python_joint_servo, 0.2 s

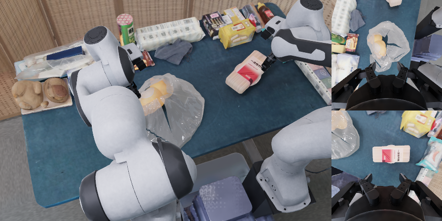R joints 15 -35 -29 -160 -16 134 -76, 364 -316 233, 12 7 -99, 51 -86 0, 85. L joints -11 -38 17 -158 -5 124 35, 354 238 274, 7 -25 -97, -96 -27 0, 67. Camera -339 299 1254, 50 -13 -86, -26 -97 0
right.servo_j([0.263, -0.611, -0.514, -2.792, -0.274, 2.331, -1.320])
right.gripper.move(0.085)
left.servo_j([-0.188, -0.663, 0.291, -2.750, -0.090, 2.171, 0.608])
left.gripper.move(0.067)

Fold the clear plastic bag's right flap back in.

left.servo_j([-0.137, -0.697, 0.228, -2.726, 0.009, 2.083, 0.541])
left.gripper.move(0.085)
